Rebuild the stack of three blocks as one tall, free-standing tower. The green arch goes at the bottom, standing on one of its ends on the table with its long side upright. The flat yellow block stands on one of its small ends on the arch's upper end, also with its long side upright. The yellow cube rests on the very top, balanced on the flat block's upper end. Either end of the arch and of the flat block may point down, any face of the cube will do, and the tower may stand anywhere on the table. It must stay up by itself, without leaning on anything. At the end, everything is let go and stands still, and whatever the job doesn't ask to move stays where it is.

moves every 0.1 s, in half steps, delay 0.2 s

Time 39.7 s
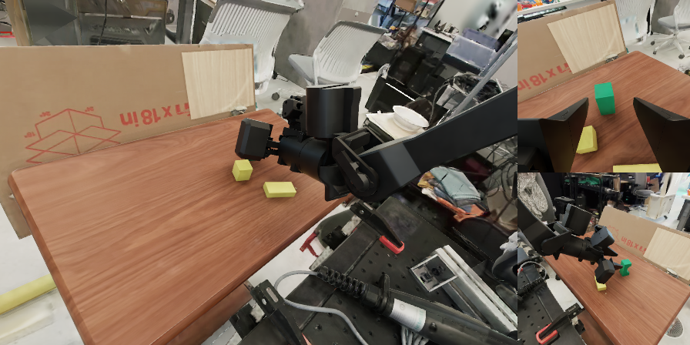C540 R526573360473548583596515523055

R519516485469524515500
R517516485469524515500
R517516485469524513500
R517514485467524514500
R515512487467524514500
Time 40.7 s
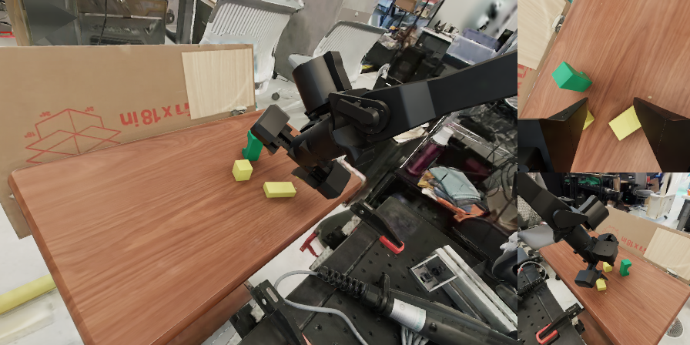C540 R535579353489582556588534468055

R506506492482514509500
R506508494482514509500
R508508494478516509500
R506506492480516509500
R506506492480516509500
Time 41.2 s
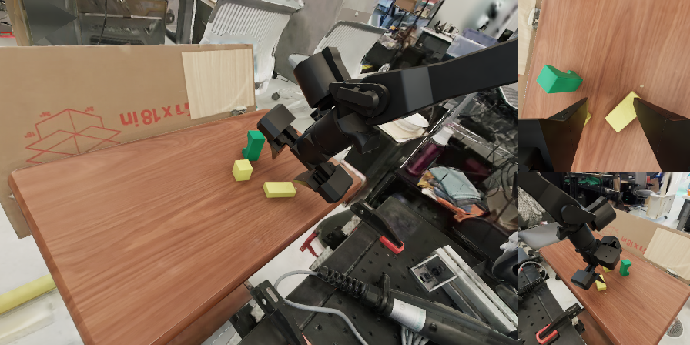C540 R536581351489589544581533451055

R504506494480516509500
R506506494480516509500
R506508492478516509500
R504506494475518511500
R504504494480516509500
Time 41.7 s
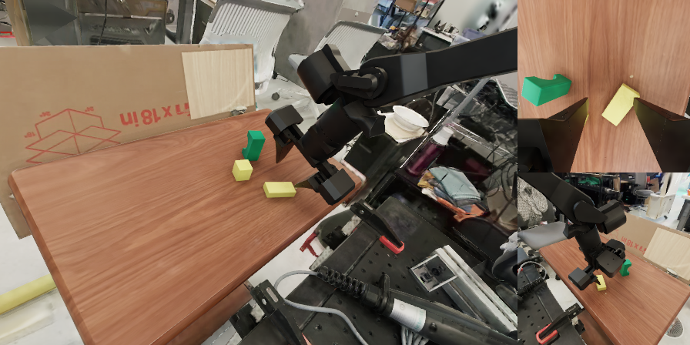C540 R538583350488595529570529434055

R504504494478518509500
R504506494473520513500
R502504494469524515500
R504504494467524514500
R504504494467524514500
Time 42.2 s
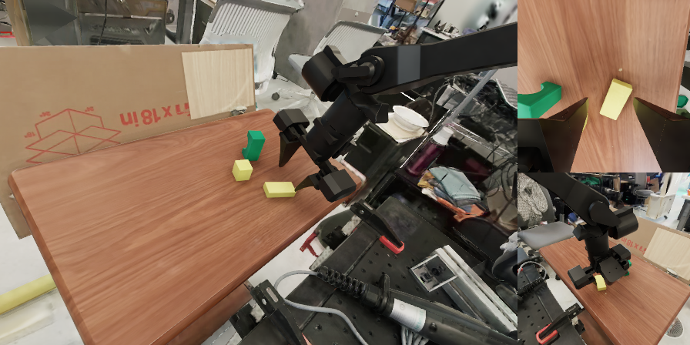C540 R539584348482598511555519418055

R500502494467524514500
R500502496469524515500
R500500496469524515500
R500502496482514509500
R500500500494504504500
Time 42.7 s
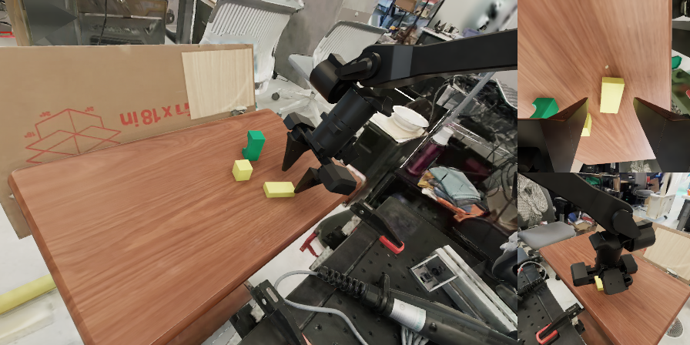C540 R540585347471595489534500406055

hold
hold
hold
hold
R500512500
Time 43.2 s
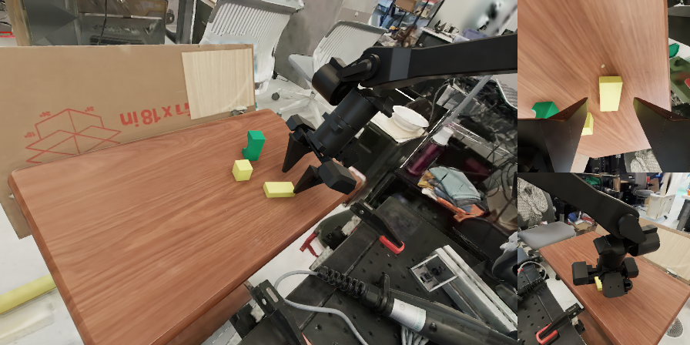C540 R540585347468594486530496405055

R496522500
R496528498
R496524500500502500500
R496524498
R498514500
R500508498498500498460
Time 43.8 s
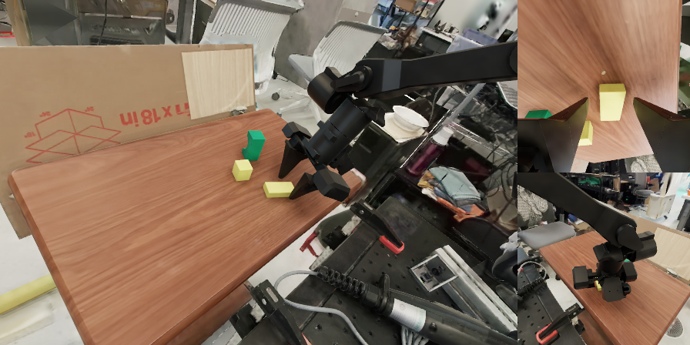C540 R539590347467594486530496405055

R500500500498500500460
R500500500500500500460
R500500500500500500475
R500502498500500500476
R500500500500500500476
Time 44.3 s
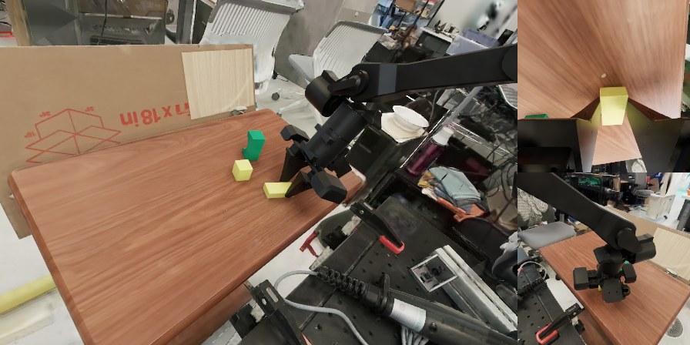C540 R539591346468594485529495405025

R500488500
R500476500
R500460500512490495490
R500450502525482489490
R500466502518486491490
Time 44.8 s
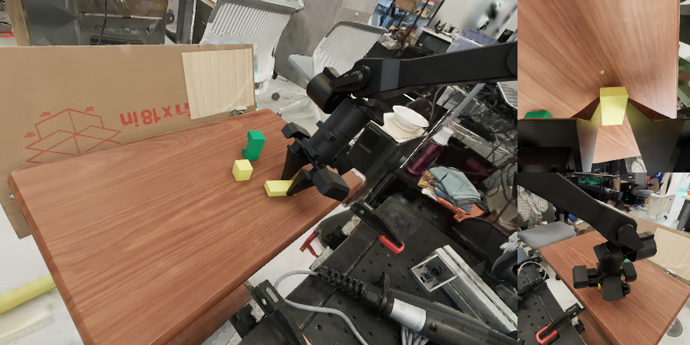C540 R539588346468594485530495405025

R500488500506496496490
hold
hold
hold
hold
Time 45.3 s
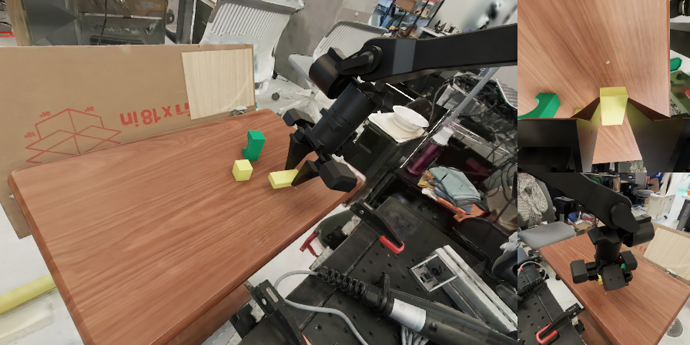C540 R539583347473596493537503407025

R492454510512490495490
R485408519527480489490
R470396537533476486490
R462410544531476485490
R468448539531476485490
R479476525531476483490
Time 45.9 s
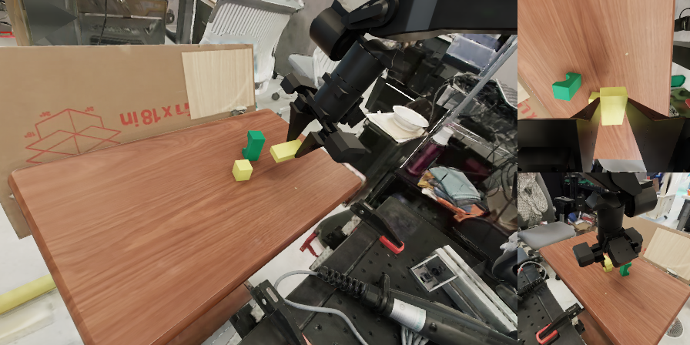C540 R534567352480598506549515414025

R485494521531476483490
R483492519531476485490
R483494519531476485490
R485494519531478485490
R485498517531476483490
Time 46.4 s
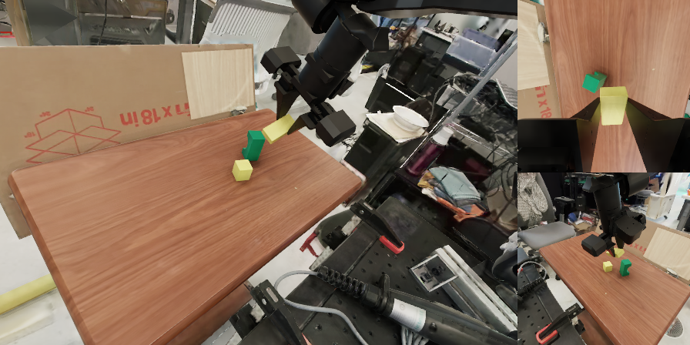C540 R529562359489595528569528433025

R485498517529478485490
R491500512518486491490
R494500510518486491490
R491500512523484489490
R492500510518484491490
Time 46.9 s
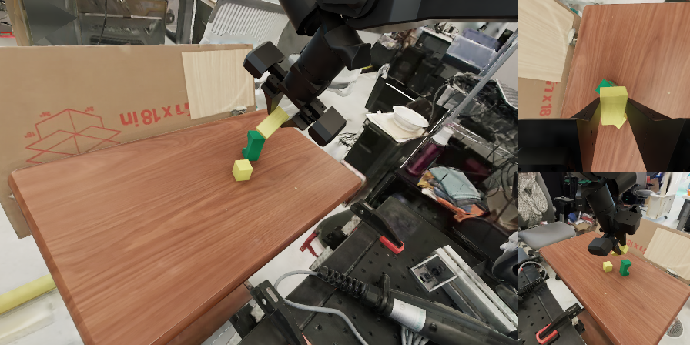C540 R525562362492588546582532453025

R490500508518486491490
R494502510520484491490
R494504508518484491490
R494502508518486491490
R494502508520486491490
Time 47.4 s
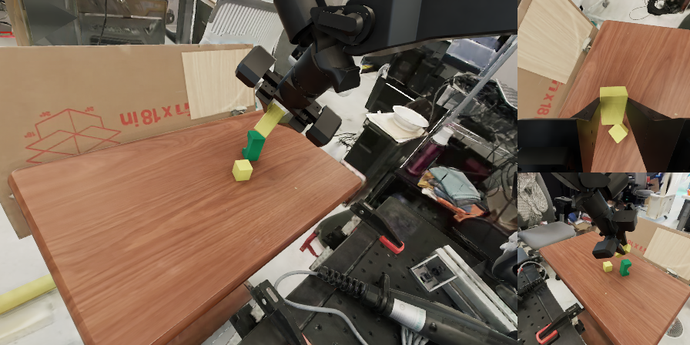C540 R523562365491580560590532472025

R494504508521484489490
R494502506521484489490
R494504506523484489490
R496502506520486491490
R496504506523482489490
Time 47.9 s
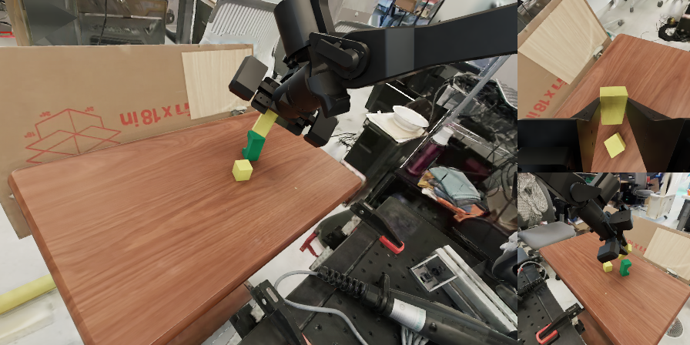C540 R522563366488569571596528490025

R496502506527480487490
R496502504518486491490
R498502504518486491490
R496502504525480487490
R496504504531476483490
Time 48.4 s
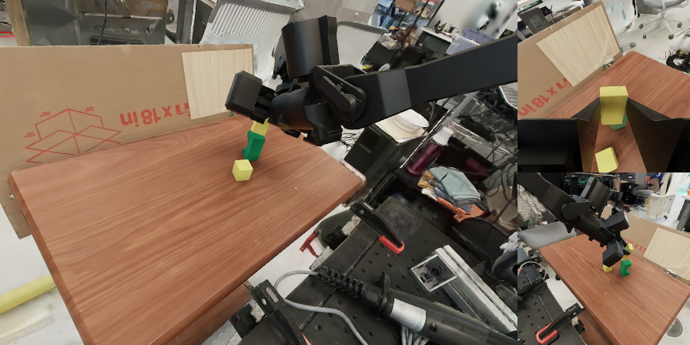C540 R521564368482556580598520509025

R496502504531476485490
R498504502531476485490
R498502500531476483490
R498500500518486491490
R500502500506496496490
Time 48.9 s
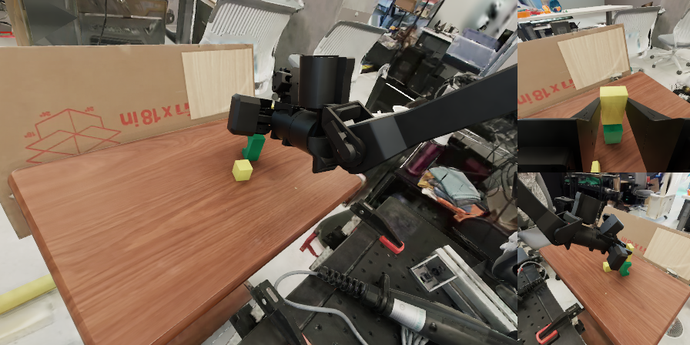C540 R520564368469538587595503532025

hold
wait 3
R498504498
R500508498
R502508498
R504510498
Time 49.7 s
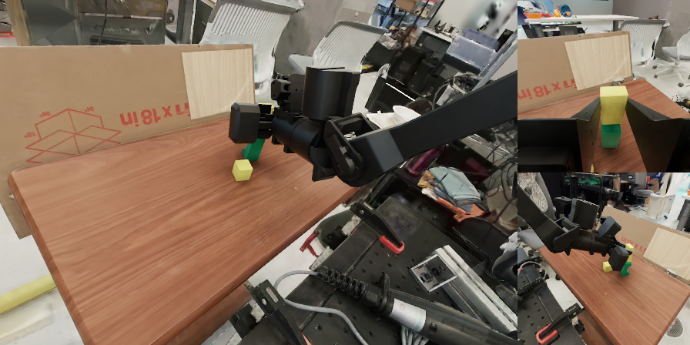C540 R519564368466534588593499536025

R502508500
R500510500
R500506500
R500506498
R502510498
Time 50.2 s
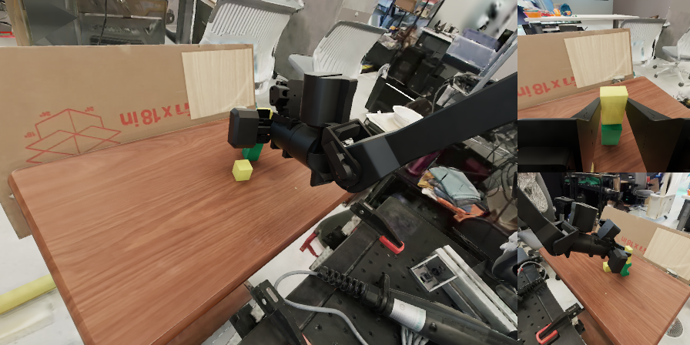C540 R520566368466534588593499536025

R504512498
R504512498
R500500500
R500500500
hold
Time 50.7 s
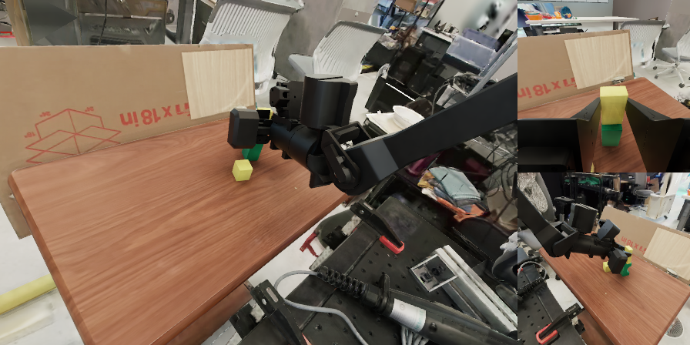C540 R519566368466532588593499536025

hold
hold
R500504498500500500522
R500502500500500500522
R502502500500500500521
hold
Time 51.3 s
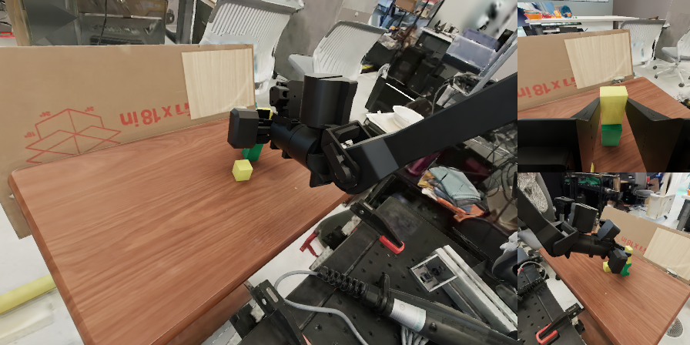C540 R520567368466533588593499536035

hold
hold
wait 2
R507472480500500500508
R516446461500500500508
R506448456486500495500
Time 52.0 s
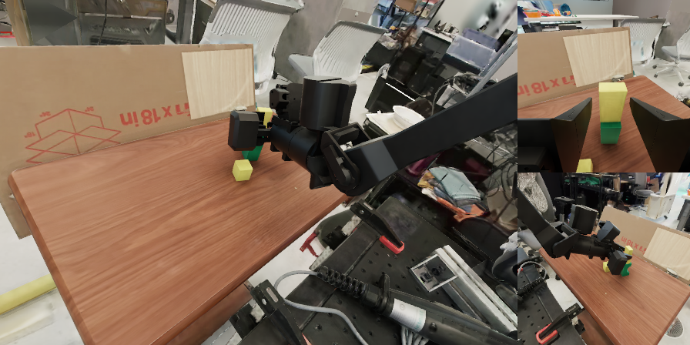C540 R520567367467534588593499536048

R494464462472502491500
R493484476480502493500
R498496492494502498500
hold
hold
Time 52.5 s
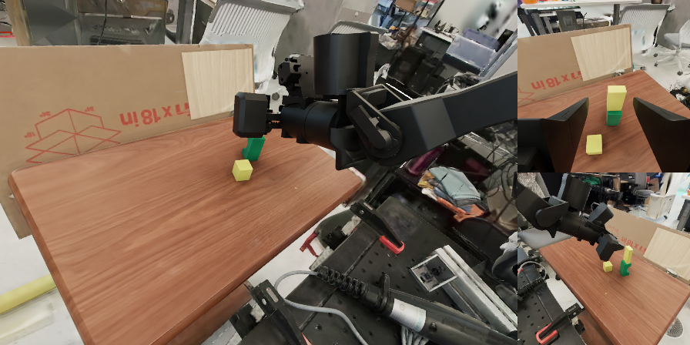C540 R520558359469545584594499535054

hold
hold
R489546479494496498500
R473628439484490495500
R476654421482490493500
R488588451490494496500
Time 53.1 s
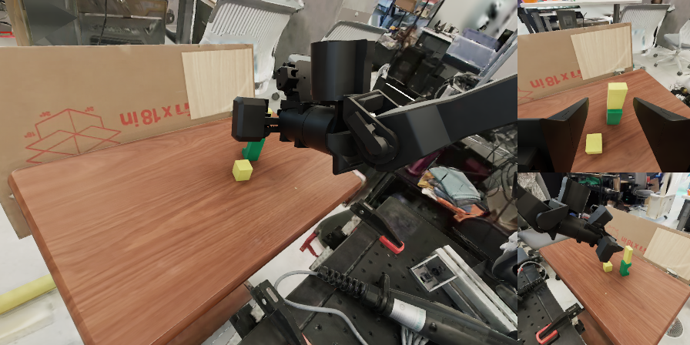C540 R519563357468547583593499536054

R496518490
R500494504
hold
hold
hold
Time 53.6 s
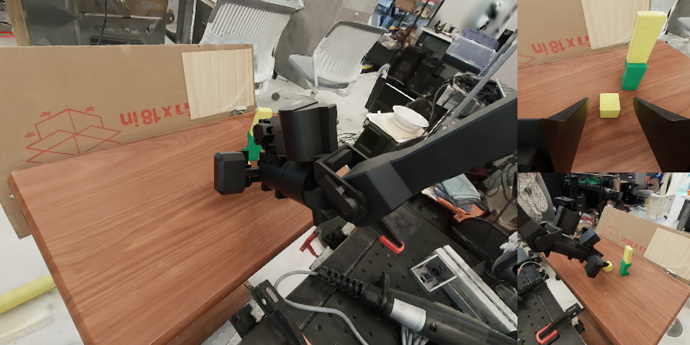C540 R517579348467553578592499540054

hold
R498510504
R495520512
R493526516
R491526514
R491526514
R493526514
R493524512
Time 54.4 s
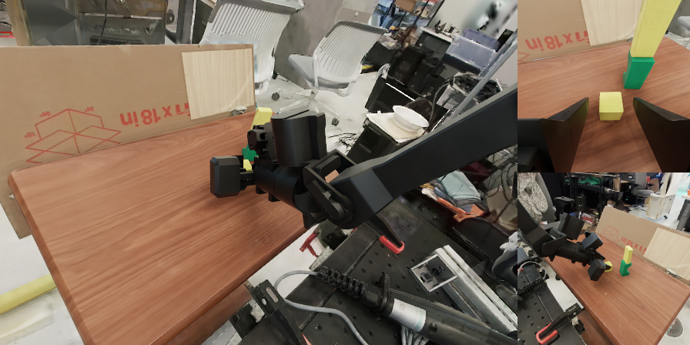C540 R516584351467553578592499540054

R496514508500500500460
R498502504500500500460
R498500500500498500461
R500500500500500500476
R498500498500500500476
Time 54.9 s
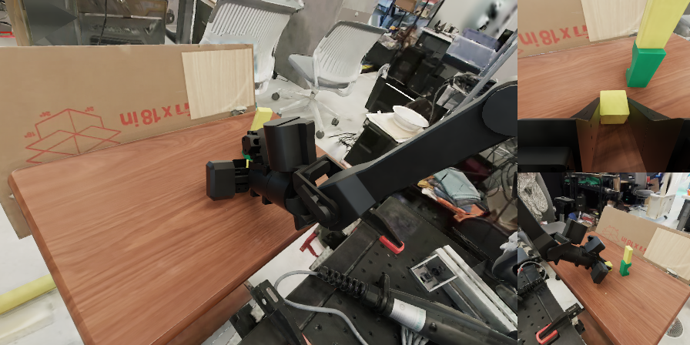C540 R515588353467553578592499540025

R500500500500500500476
R500490500
R498476500
R500442500500496500490
R500412500500494500490
R500396500500492500490
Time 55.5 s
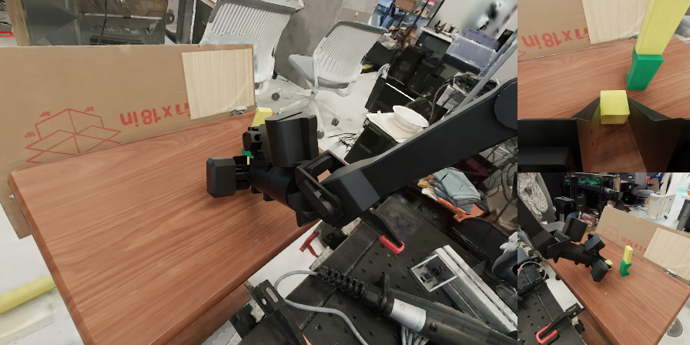C540 R515584352466553578591499540025

R500398500500492500490
R500400498500492500490
R500400500500492500490
R498440500
R498480500
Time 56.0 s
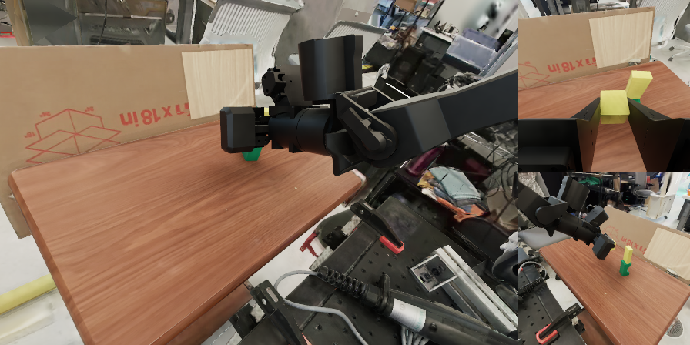C540 R514560353461553575589499546025

hold
hold
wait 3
R504502510
R505500520500502500490
R509500526
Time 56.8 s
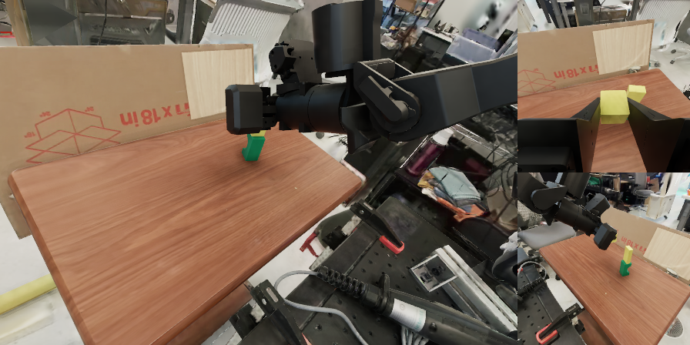C540 R514555353460553574588499548025

R507498524502502500490
R507500522
R505500520500502500490
R505498520
R505500518500504500490
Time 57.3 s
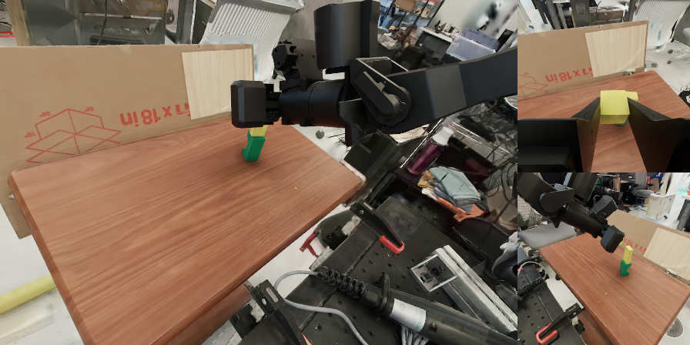C540 R516555359461553576589499546025

R503498512
R502498510
R503500512
R503500512
R504498510500502500490
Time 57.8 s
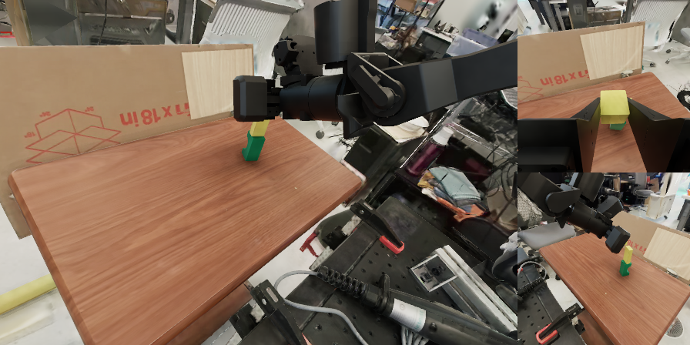C540 R517555362463553576589499545025

R502498510
R502500508
R502500508500502500490
R504500510
R504500510
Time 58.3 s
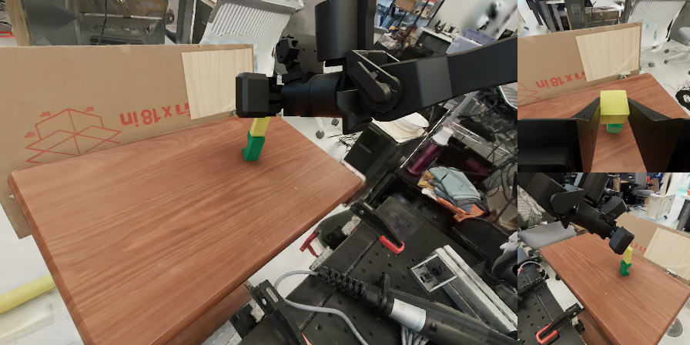C540 R518555365464553577590499543025

R502498508502502500490
R502498508
R500498506
R504500508
R504498510500502502490
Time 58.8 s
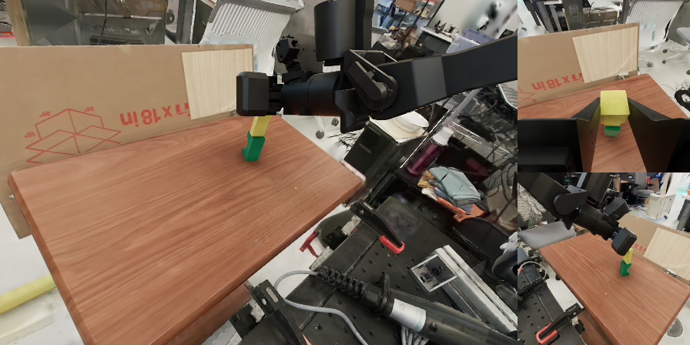C540 R518555367464553577591499542025

R502498508
R500500506500504500490
R500500506
R500500504
R502498504500502500490
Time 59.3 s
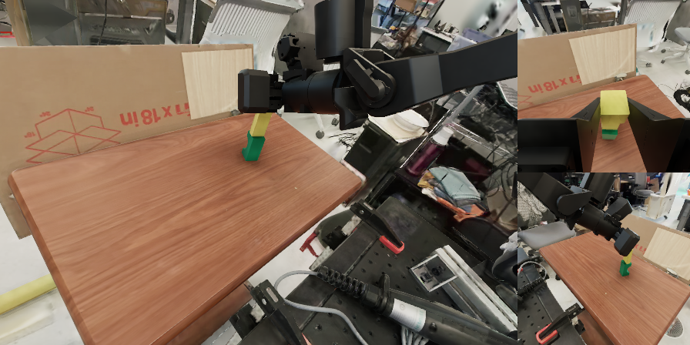C540 R519555369466552578591499541025

R500496502
hold
hold
hold
hold
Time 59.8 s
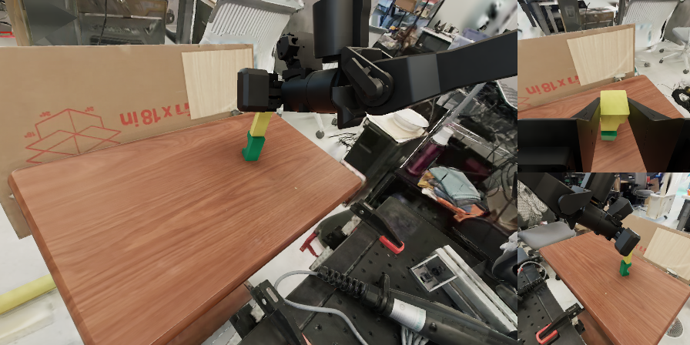C540 R519555369467552578592499540025

R500504500
R502508500
R500510498
R500510498
R500506500
R500508500
R500508500
R500506500
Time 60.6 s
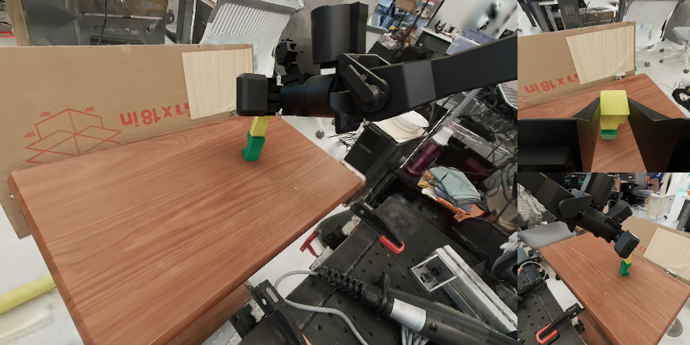C540 R519557369467552578592499540025

R502508498
R502510498
R502510498
R500500500
hold
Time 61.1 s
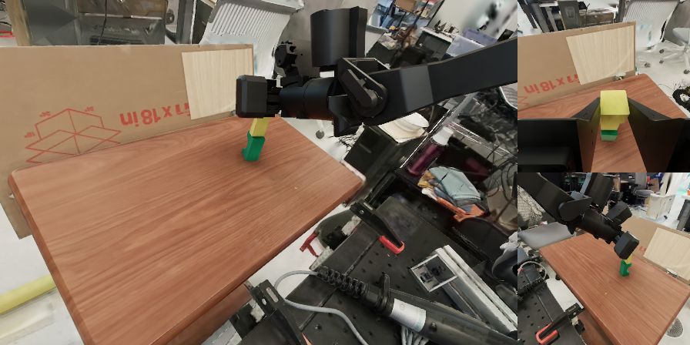C540 R519557369466551579592499540025

hold
R502504500
hold
R500500498502500500522
R500504498500500500522
R500504498500500500521
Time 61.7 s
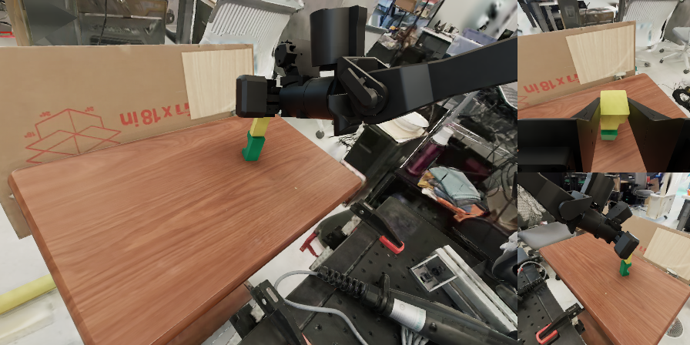C540 R519557369466552579592499540025

hold
R498496500
hold
hold
hold
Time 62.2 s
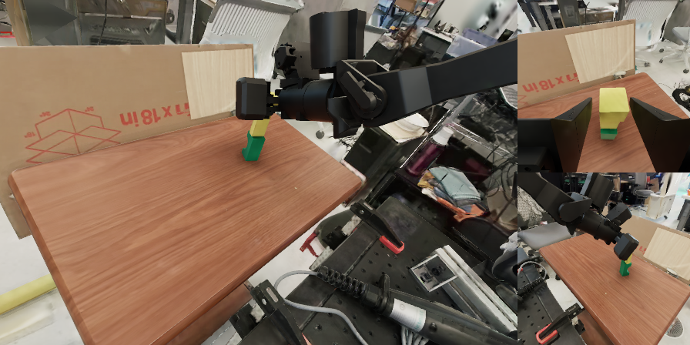C540 R519558369467552579592499540046

R509470484500500500508
R516442467500500500508
R518422457500500500536
R518418453500500500531
R511450471500500500519
R504484490
hold
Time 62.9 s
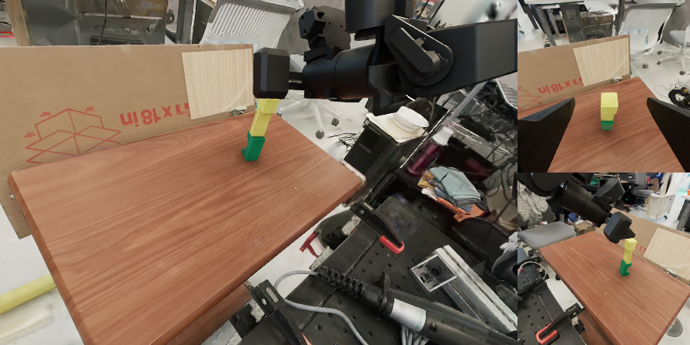C540 R522543361467552579592499540087

hold
hold
hold
hold
hold
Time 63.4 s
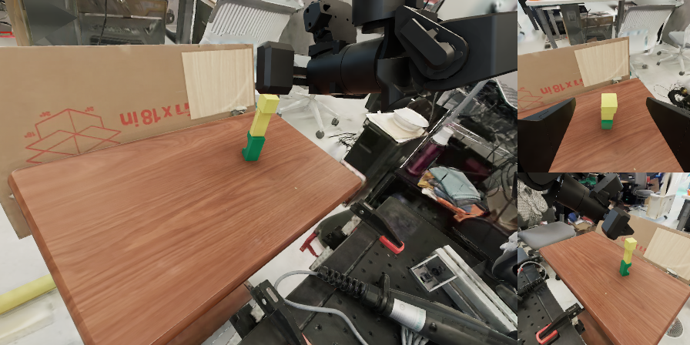C540 R523542361467552579592499540086

hold
hold
hold
hold
hold
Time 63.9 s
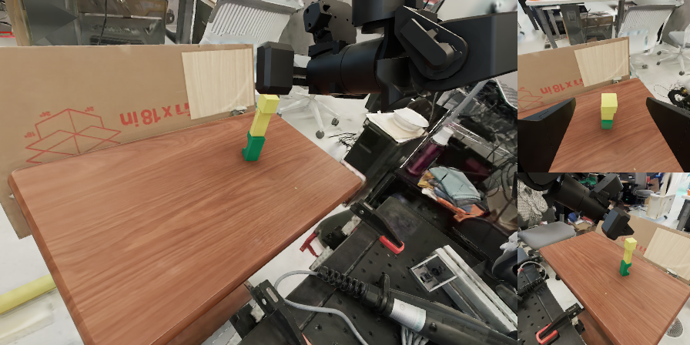C540 R523542361467552579592498540086

hold
hold
hold
hold
hold
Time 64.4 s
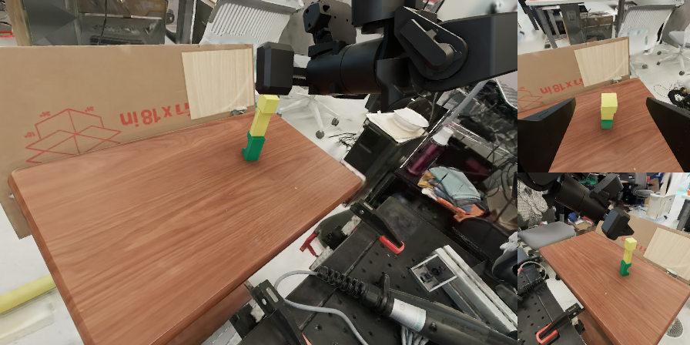C540 R523542361467552579592498540086

done
